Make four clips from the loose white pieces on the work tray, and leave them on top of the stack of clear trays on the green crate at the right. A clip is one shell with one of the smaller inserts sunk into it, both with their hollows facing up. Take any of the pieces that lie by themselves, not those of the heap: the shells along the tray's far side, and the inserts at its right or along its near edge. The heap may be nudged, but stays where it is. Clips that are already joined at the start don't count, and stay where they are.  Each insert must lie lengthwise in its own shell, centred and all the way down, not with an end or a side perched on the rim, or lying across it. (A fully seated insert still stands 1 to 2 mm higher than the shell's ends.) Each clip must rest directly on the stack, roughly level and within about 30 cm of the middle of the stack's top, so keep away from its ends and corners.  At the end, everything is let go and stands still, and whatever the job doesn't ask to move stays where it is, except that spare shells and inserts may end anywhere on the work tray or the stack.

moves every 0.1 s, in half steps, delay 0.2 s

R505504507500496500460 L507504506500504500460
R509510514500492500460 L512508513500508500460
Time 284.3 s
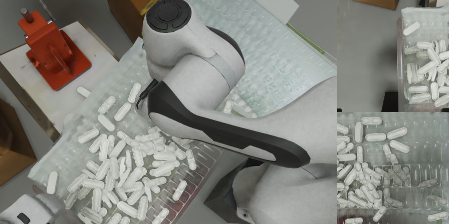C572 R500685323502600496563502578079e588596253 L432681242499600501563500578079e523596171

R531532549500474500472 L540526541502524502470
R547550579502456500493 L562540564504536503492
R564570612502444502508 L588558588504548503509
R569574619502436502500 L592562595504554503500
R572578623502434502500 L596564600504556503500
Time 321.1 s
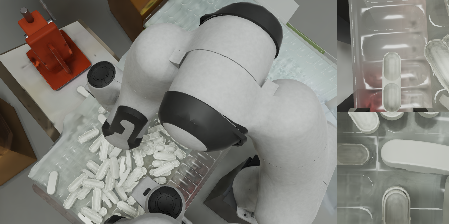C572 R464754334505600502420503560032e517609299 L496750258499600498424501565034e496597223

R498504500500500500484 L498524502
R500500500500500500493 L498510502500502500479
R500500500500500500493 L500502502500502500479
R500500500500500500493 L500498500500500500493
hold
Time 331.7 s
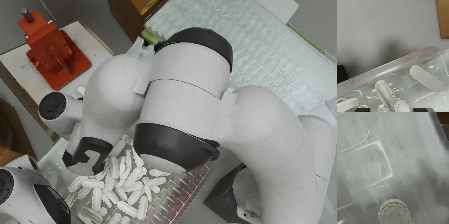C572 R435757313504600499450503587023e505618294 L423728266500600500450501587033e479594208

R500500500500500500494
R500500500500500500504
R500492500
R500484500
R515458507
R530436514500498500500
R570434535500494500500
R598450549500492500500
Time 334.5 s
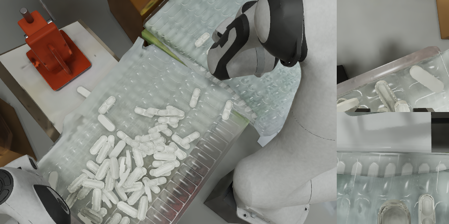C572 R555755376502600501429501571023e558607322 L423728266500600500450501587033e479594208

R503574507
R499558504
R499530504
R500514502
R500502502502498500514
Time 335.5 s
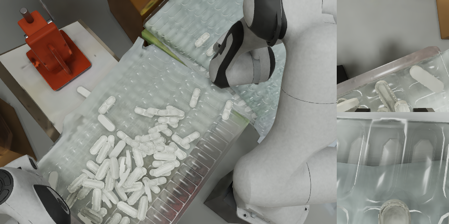C572 R559778380502600502428500569034e560626340 L423728266500600500450501587033e479594208

R501436513492500507500
R500432529487500512500
R505452573472500527500
R505474601462500537500e622534511
R501496621458500544500e610578539
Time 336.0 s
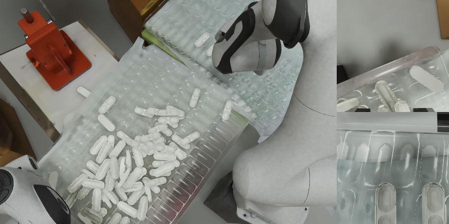C572 R559766384496600495428501570033e567619335 L423728266500600500450501587033e479594208

R502504617461500541500
R487506579471498529500
R488498559482498519500
R495496522492500509500
R498498508497500505500
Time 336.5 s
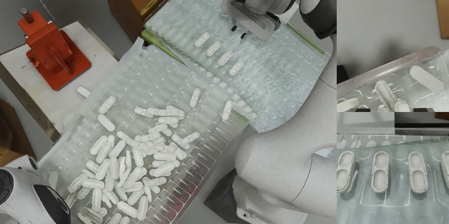C572 R560764409468588466428500569033e586634341 L423728266500600500450501587033e479594208

hold
hold
hold
hold
hold
hold
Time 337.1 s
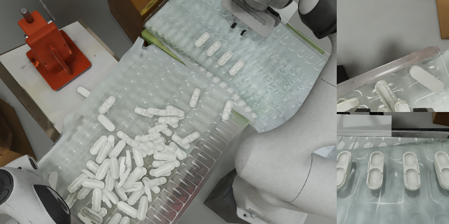C572 R560764411465587464428500569033e586637343 L423728266500600500450501587033e479594208

hold
hold
hold
hold
hold
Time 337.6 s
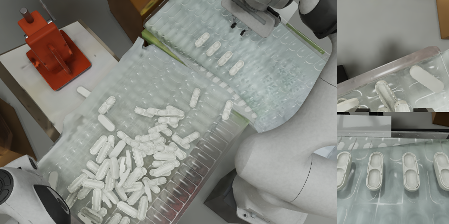C572 R560764411465586464428500569033e587637343 L423728266500600500450501587033e479594208

hold
hold
hold
hold
hold
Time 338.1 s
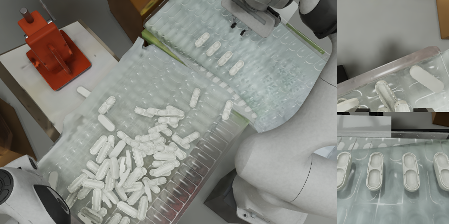C572 R560764410465586464428500569033e587637343 L423728266500600500450501587033e479594208

done
